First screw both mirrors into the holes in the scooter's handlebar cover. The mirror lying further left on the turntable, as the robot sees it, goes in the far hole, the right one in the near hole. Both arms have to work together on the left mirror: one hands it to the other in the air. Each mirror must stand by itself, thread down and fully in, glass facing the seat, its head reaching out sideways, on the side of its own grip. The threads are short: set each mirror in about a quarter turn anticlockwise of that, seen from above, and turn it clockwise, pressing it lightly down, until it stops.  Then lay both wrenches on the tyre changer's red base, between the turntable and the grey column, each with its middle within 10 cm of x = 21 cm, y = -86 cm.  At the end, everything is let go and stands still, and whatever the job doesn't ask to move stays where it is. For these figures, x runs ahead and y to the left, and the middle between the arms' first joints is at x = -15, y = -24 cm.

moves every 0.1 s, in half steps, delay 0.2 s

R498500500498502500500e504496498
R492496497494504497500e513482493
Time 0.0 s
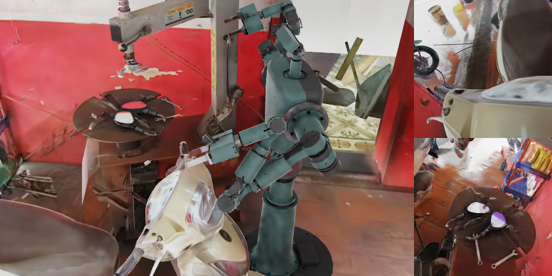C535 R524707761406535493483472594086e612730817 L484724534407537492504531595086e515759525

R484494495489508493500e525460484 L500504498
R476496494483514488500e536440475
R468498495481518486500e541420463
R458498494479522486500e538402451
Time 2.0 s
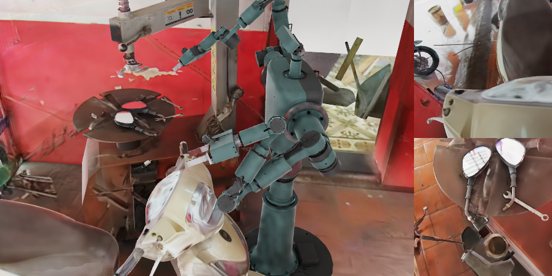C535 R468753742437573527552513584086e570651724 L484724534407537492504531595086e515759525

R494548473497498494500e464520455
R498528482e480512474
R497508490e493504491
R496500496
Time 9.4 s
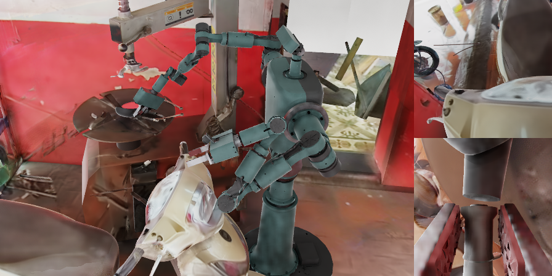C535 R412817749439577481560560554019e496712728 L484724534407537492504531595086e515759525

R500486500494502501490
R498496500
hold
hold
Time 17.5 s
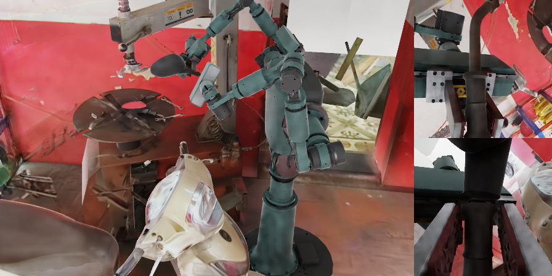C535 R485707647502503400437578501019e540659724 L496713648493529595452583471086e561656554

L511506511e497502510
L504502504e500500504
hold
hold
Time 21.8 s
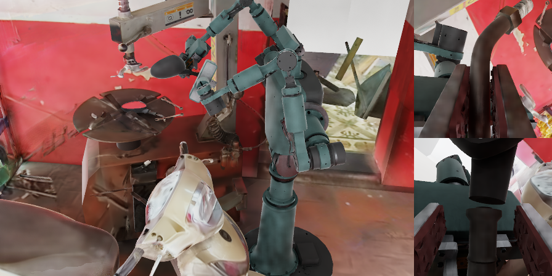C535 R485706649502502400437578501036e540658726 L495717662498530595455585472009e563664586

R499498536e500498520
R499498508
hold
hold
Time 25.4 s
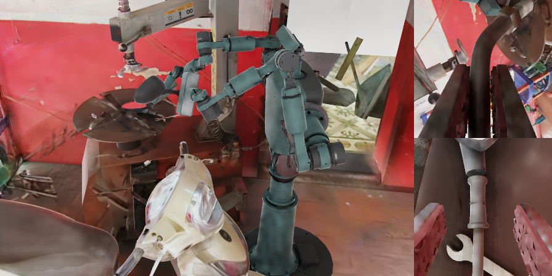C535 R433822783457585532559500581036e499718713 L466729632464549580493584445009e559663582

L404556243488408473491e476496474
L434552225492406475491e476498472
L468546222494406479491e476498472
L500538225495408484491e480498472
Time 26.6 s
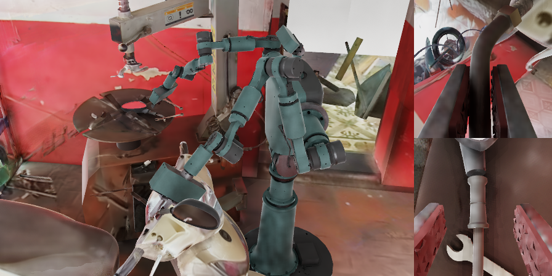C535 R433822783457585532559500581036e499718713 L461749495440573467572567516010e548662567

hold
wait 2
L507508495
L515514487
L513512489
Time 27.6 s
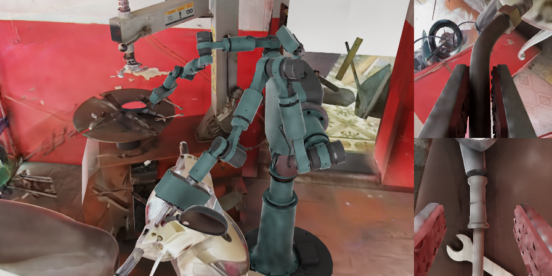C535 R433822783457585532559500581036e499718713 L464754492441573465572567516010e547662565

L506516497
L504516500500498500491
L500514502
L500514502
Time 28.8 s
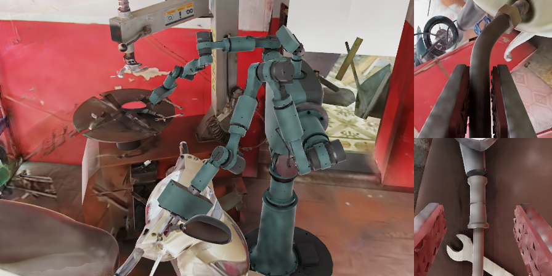C535 R433822783457585532559500581036e499718713 L465761491442573464572567518010e542667567

L500506502
L498506502500512502491
L496506500500522504491
L498504500500516504491
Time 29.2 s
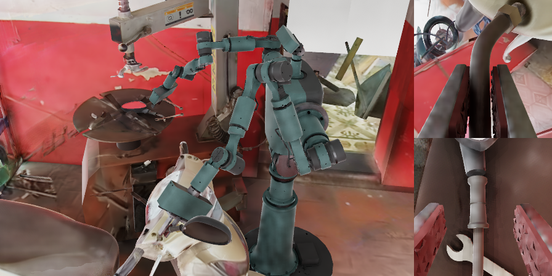C535 R433822783457585532559500581036e499718713 L465762491440572466573567513010e540668567

L498502500499518506491
L496502500499526506491
L498502500502514504491
L498502500502516504491
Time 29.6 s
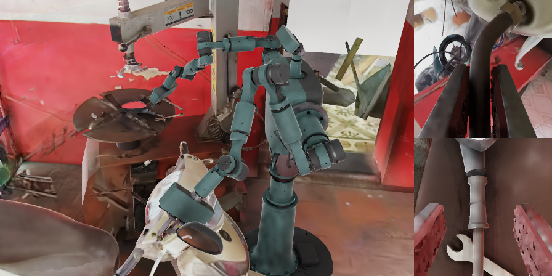C535 R433822783457585532559500581036e499718713 L464762491432569476571570500009e538669563

L496500500499526506491
L498502500502516504491
L498502502502516504491
L496502502500526504491
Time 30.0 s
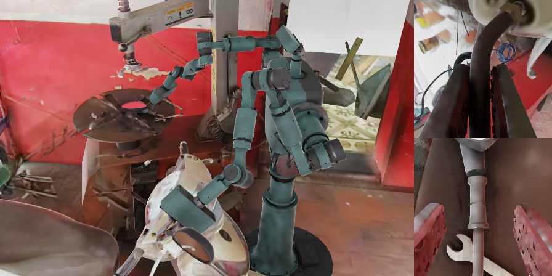C535 R433822783457585532559500581036e499718713 L463762491427567485568573492009e536668555

L498502500500516502491
L498502500500516504491
L496500502499526506491e510494433
L498502502502516504491e513492447
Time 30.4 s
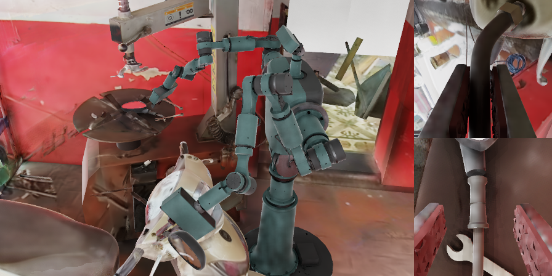C535 R433822783457585532559500581036e499718713 L462762491424564496564574480009e537668546

L498500500500516504491
L496500502499526506491
L498502502502518504492
hold
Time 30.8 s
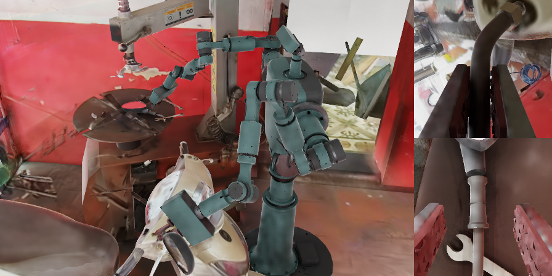C535 R433822783457585532559500581036e499718713 L462762491422561509557576469009e538667537

hold
hold
hold
L502502500500500500535
L502500500500500500535
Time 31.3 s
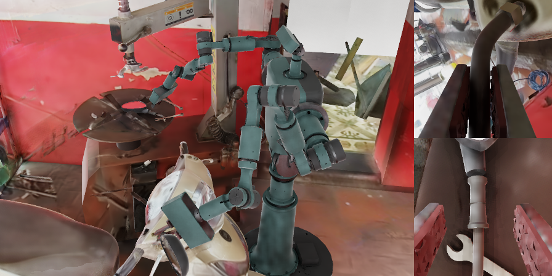C535 R433822783457585532559500581036e499718713 L461762491421561511555577468009e538668533

L500500500500500500522
hold
hold
hold
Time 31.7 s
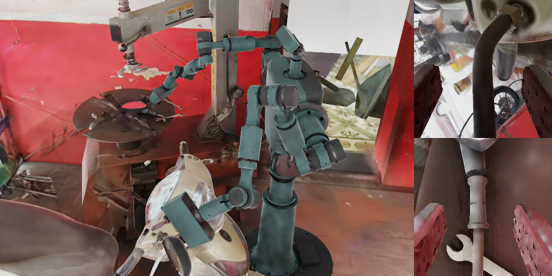C535 R433822783457585532559500581036e499718713 L462762491422561511555577468043e538668532

hold
L503494490
L508486481502500500500
L510484479
L510486479504500500500
L508486479e529488462
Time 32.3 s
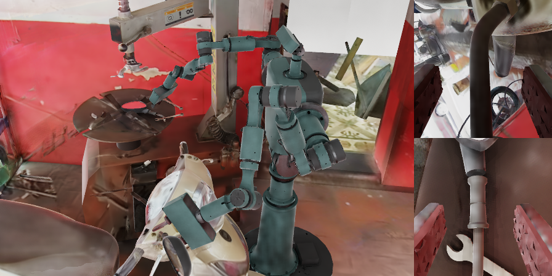C535 R433822783457585532559500581036e499718713 L463761488422561512556577468043e540667530

L508486479e535486463
L508484479504500502500
L510484479
L510486479502500500500
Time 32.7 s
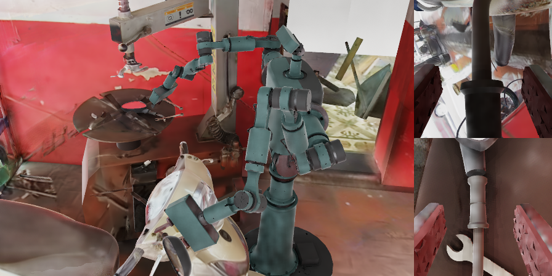C535 R433822783457585532559500581036e499718713 L465758484421560513555578471043e545665524

L505492490e518496481
Le513496487
hold
hold
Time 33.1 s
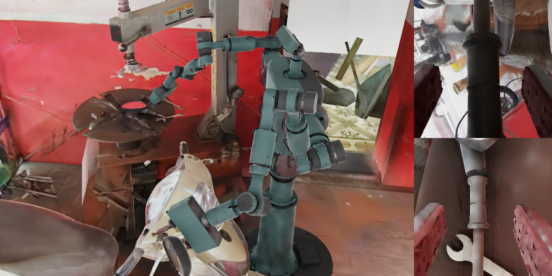C535 R433822783457585532559500581036e499718713 L466755481421560514555579471043e548664521

hold
L500502498500500500483
L502502498500500500483
L502502500500500500468
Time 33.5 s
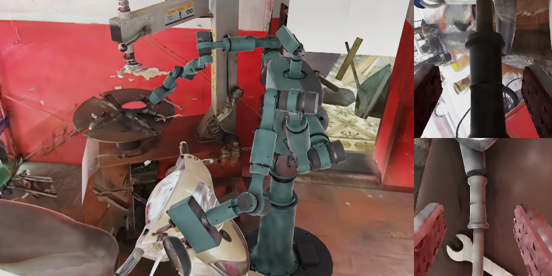C535 R433822783457585532559500581036e499718713 L466755481421560514555579471032e548664521

L500502500500500500472e511498489
L500500500500500500480e511498489
L500498498500500502481
L500500500500502500481
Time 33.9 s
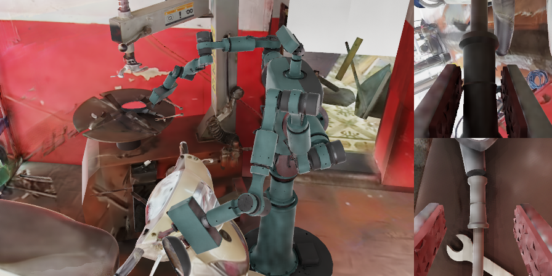C535 R433822783457585532559500581036e499718713 L466756480421560514555579472020e549664519

L496498502495512506490
L494498503491522511490
L492500501495524508490
L490500499497526506490
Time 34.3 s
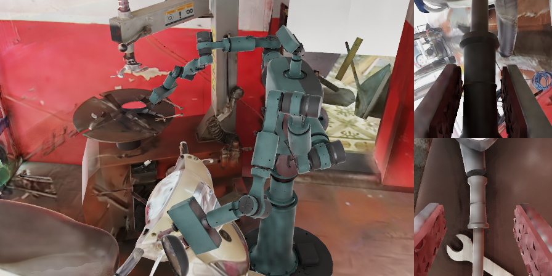C535 R433822783457585532559500581036e499718713 L466755481420557518549580465020e550666515

L488502499497528506490e511528441
L488502499499528506490e511530441
L490500499499526508490
L490502501497526506490
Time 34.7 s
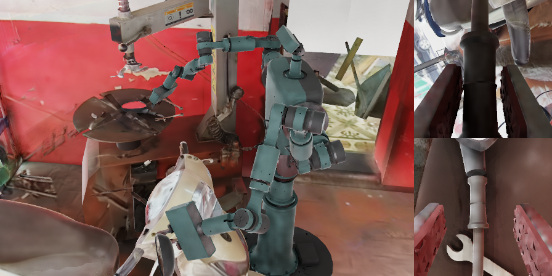C535 R433822783457585532559500581036e499718713 L463755481423554534537581455020e550671506

L490502501497526506490
L492504499499524506490
L492504499500520504490
L494502501498518504490
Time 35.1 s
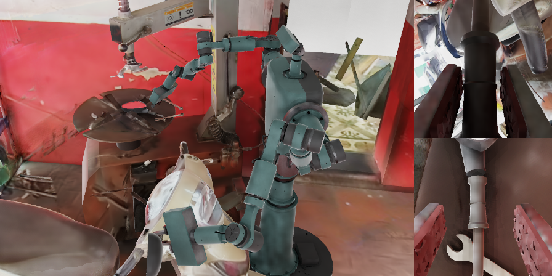C535 R433822783457585532559500581036e499718713 L460755481428551547524582448020e549679498

L494502501498518504490
L494504499498516504490
L496504500498514504490
L496502500498514504490
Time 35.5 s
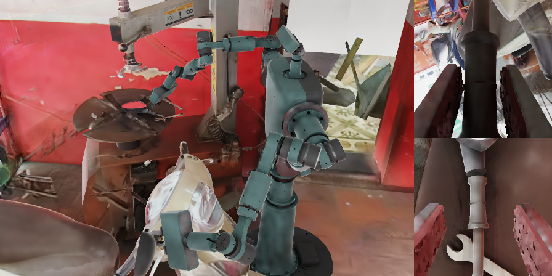C535 R433822783457585532559500581036e499718713 L458755482433549556515582445019e547685494

L496502500498514504490
L498504500498512502490
L498504500500510502490
L498504500500510504490
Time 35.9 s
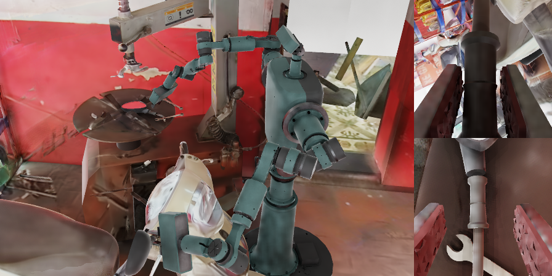C535 R433822783457585532559500581036e499718713 L457754482438549562508582444019e544691491

L498502500498510504490
L498502500496510504490
L498502498498506502490
L500504496
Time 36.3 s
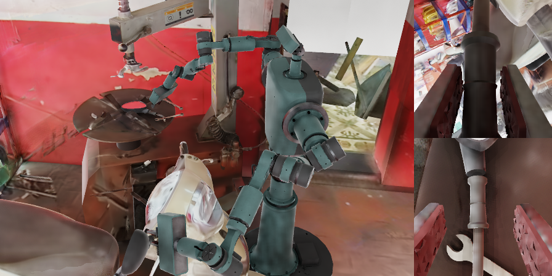C535 R433822783457585532559500581036e499718713 L457754483442548566503582443020e543696489

L500502496498500502517
L500502496498500502517
L500500498500498500510
hold
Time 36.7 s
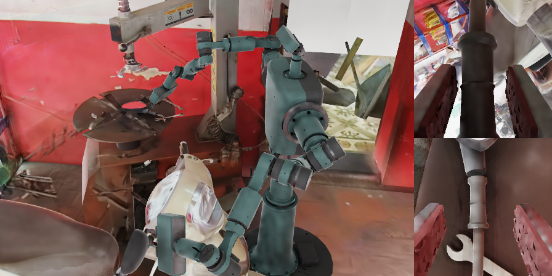C535 R433822783457585532559500581036e499718713 L457755483443548566501582442036e542697489

hold
hold
L512498495
L523494492
L525492492
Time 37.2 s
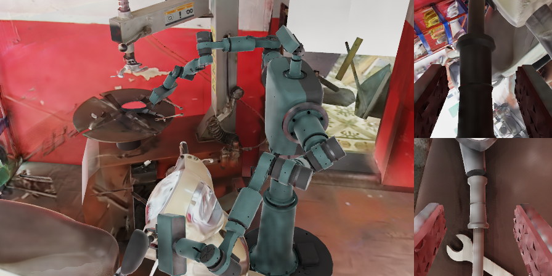C535 R433822783457585532559500581036e499718713 L458755482442548566502582442036e543696489

L525492492
L514494495
L512490495
L519486494
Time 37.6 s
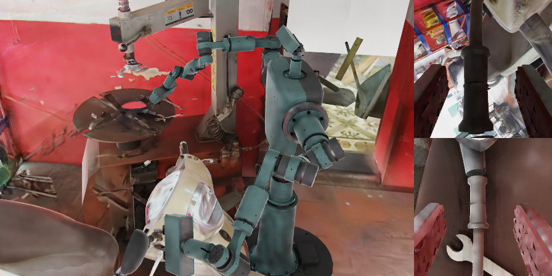C535 R433822783457585532559500581036e499718713 L462753480442548566502581442036e546693488

L523484494
L523482494
L512488495
L510488495
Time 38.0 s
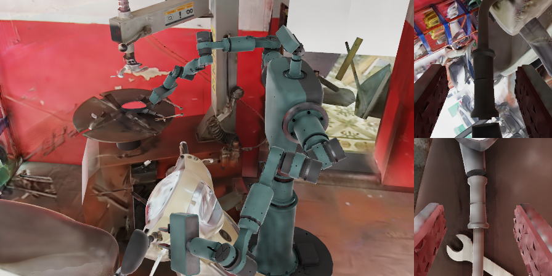C535 R433822783457585532559500581036e499718713 L467750479442548566502581442036e548691488

L517486493
L521482494
L521482494
L512486495
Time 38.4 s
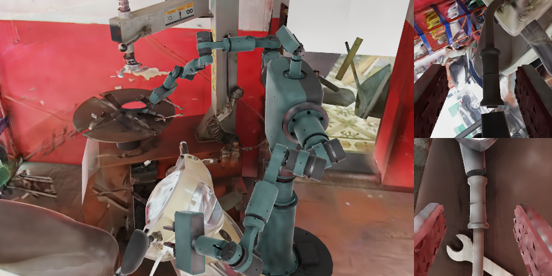C535 R433822783457585532559500581036e499718713 L470748478442548566502581442036e550689488

L504494498
hold
hold
hold
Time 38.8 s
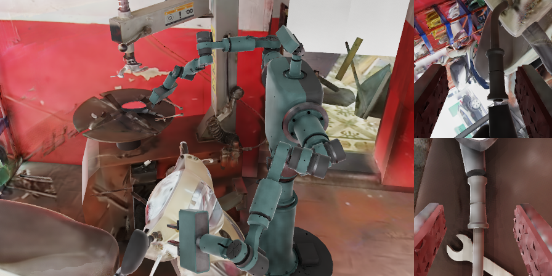C535 R433822783457585532559500581036e499719713 L472746477442548566502581442036e552687488

R494512503
R490522505
R488524505
R493514505
R493516505
R490522505
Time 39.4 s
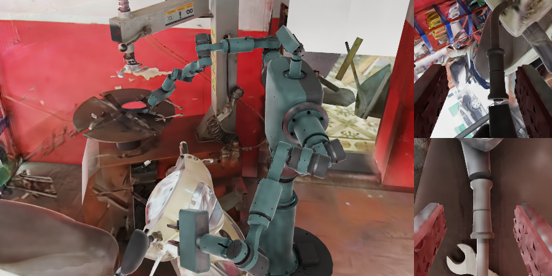C535 R431826784457585532559500581036e498722715 L472746477442548566502582442036e552687488

R488524505
R494514503
R495514506
R489522507
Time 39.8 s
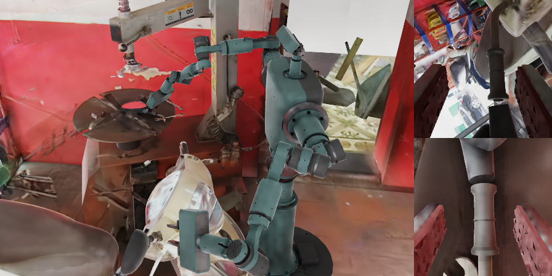C535 R429830785457585532559500581036e497725717 L472746477442548566502582442036e552687488

R493516505
R493514505
R489520507
R493514507
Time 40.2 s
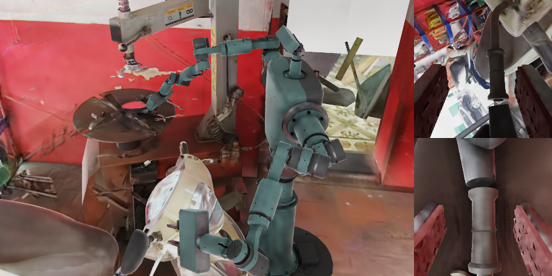C535 R427834786457585532559500581036e496728719 L472746477442548566502582442036e552687488

R493514507
R489520507
R493516505
R500506502500498500464
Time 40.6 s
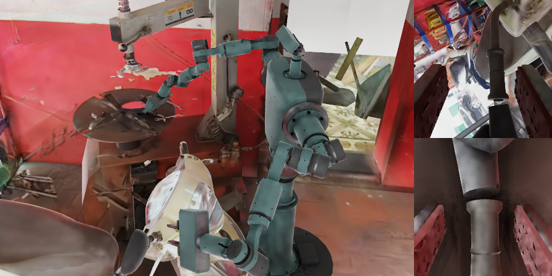C535 R425837787457585532559500581036e495731721 L472746477442548566502582442036e552687488

R500500500500500500464
R500500500500502500480
R500500500500500500482
R500500500500500500482
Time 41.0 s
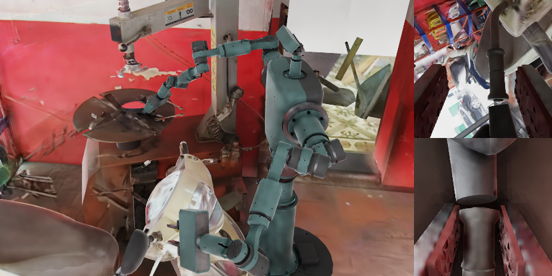C535 R425838788457585532559500581019e495732722 L472746477442548566502582442036e552687488

R500500500500500500482
R500492500486500505490
R500484498471500508490
R500480500467504509490
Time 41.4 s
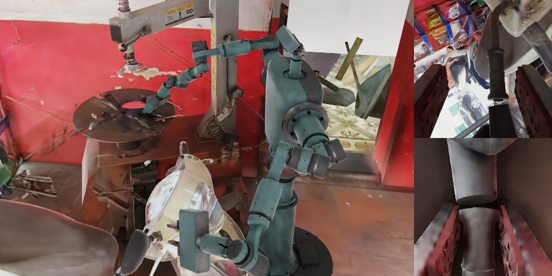C535 R425838788456585528558503582019e495731724 L472746477442548566502582442036e552687488

R500478500469502509490
R498474500469504511490
R498472502469504511490
R498472502471504510490
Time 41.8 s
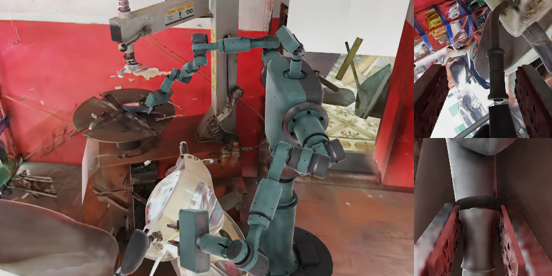C535 R425834787450587507559527576019e494727734 L472746477442548566502582442036e552687488

R500472500475504508490
R500476500481502506490
R498476502484502505490
R498472500482504504490
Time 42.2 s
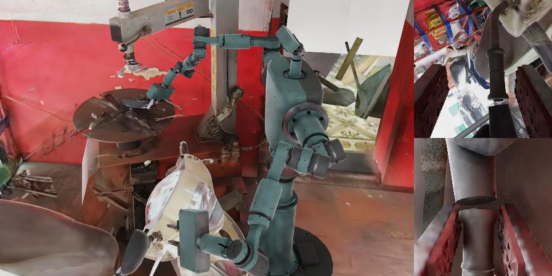C535 R426828787446584493559544568019e493723743 L472746477442548566502582442036e552687488

R500470500481504506490
R500480500488502505490
R498480502490502505490
R498472500486504505490
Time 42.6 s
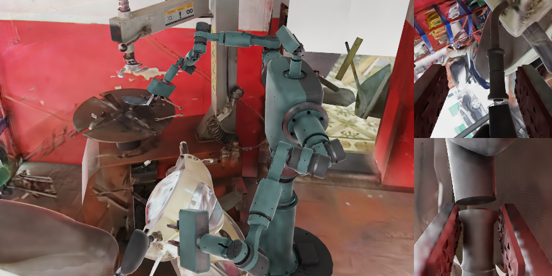C535 R426823787442580485559554560019e494720748 L472746477442548566502582442036e552687488

R500470500486504505490
R500472500486502505490
R498480500490502503490
R498490502
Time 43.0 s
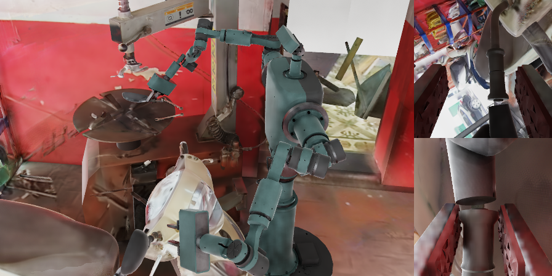C535 R425817787439576477558562552019e495717752 L472746477442548566502582442036e552687488

hold
hold
hold
R490486475498498504490e501488490
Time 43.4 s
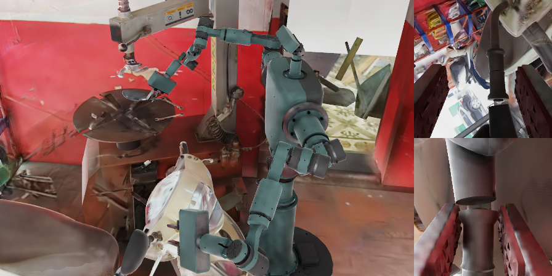C535 R425816787439575476558563551019e496714752 L472746477442548566502582442036e552687488

R471448413493494513490e505456462
R460402338488488525490e516416431
R467368280485482531490e534388409
R496352251485476529490e555378396
R532356252490474525490e575382396
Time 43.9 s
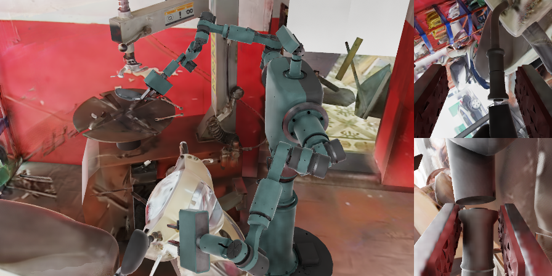C535 R419798755430562465543576550019e500701740 L472746477442548566502582442036e552687488

R561384283496476522490e584398407
R567416333501480516490e577426428
R547454404503486508490e550458456
R519482466502494502490e520486484
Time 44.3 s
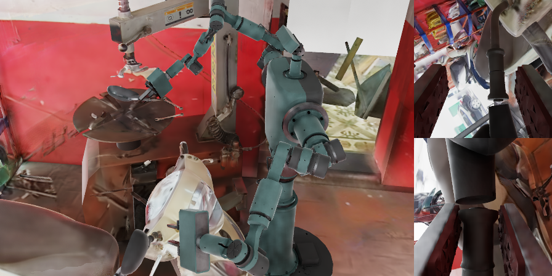C535 R429773708429549449521583552019e513681722 L472746477442548566502582442036e552687488

R502496496
hold
hold
hold
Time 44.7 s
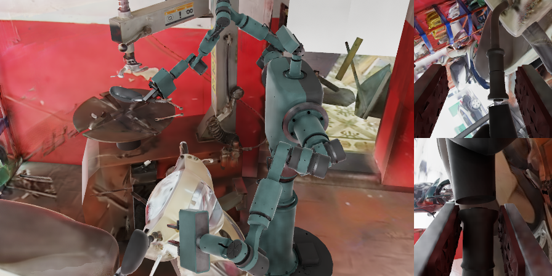C535 R431771704430549448519583553019e519676717 L472746477442548566502582442036e552687488

R503480468492496503490e505498492
R514426387473484510490e522488474
R542364295451468514490e544478452
R587316241434454514490e562474437
R640298233429442510490e574476432
R593386354461464505490e544488460
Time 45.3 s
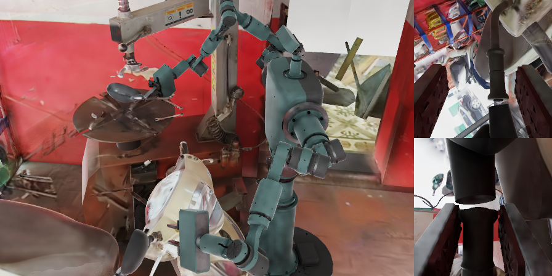C535 R441743665441520422503597523019e526673710 L472746477442548566502582442036e552687488

R609396377466464503490e546492462
R668358344450448498490e565490449
R672378369456448496490e562494453
R606434433476468496490e536500473
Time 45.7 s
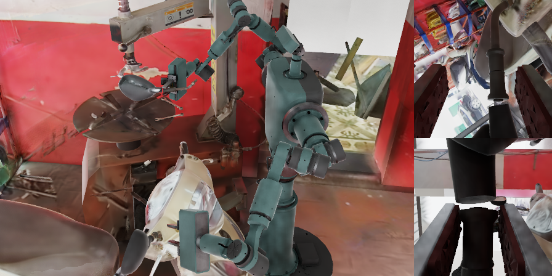C535 R471713628473487405501599486019e537670700 L472746477442548566502582442036e552687488

R540476477492488499490e513500489
R506496497
hold
hold
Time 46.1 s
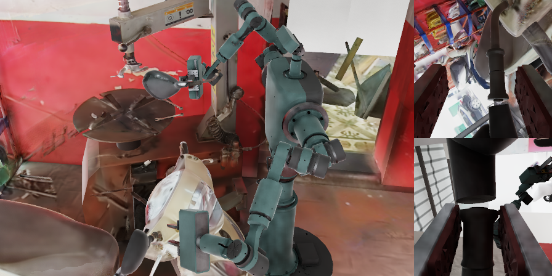C535 R484704619486477404506597476019e544669695 L472746477442548566502582442036e552687488

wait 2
L495490516502504502500e497496506
L477460558505512508500e488484521
L460424615509524515500e476468544
L455398671512534519500e466456567
L465388720518544522500e460452589
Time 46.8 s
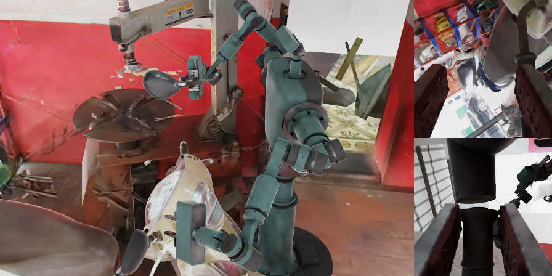C535 R484705619486477404506597476019e544670695 L467737490446542573491584446036e549683494

L485392758524552520500e455456606
L513406782527558512500e453462620
L545428787530560505500e456472631
L576452778532560499500e462484635
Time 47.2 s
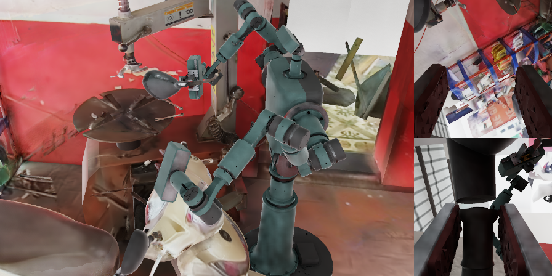C535 R484705619486477404506597476019e544670695 L464713545474521594462588471036e541675515

L596474751531558491500e468496634
L608494716528552482500e475506626
L607506676526542478500e484512613
L595512633520532480500e490514593
